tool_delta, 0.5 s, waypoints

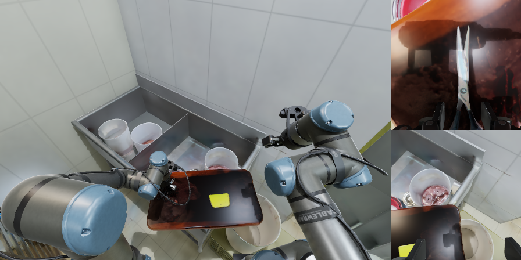R 323 546 440, 4 89 45, 100 -1 -6, 88. L -165 950 446, 1 100 0, 92 -1 -39, 45. Camera 1323, 0 72 70, 100 0 0

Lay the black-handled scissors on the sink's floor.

L500500503500500500501
